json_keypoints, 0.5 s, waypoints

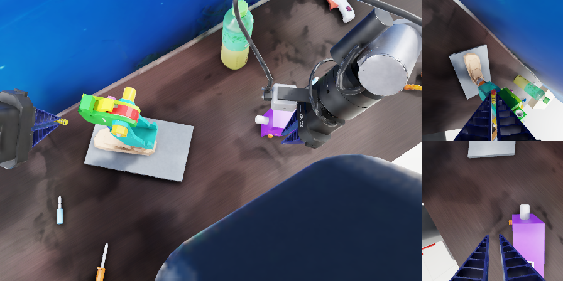R 268 -251 93, 11 50 -86, 81 -55 -22, 18. L 484 115 210, 23 -50 -83, 59 -61 53, 8. Camera 136 6 878, 25 -15 -96, -52 -85 0
{"right": {"points": [254.7, -310.2, 196.1, 252.2, -240.2, 96.8, 282.9, -261.3, 88.5]}, "left": {"points": [456.7, 175.5, 309.7, 492.8, 106.4, 217.3, 476.1, 123.7, 202.2]}}

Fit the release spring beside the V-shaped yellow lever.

{"right": {"points": [254.6, -310.2, 196.0, 251.7, -240.0, 96.8, 283.2, -261.7, 88.3]}, "left": {"points": [451.6, 158.7, 321.2, 499.4, 85.1, 238.8, 488.5, 95.4, 225.6]}}
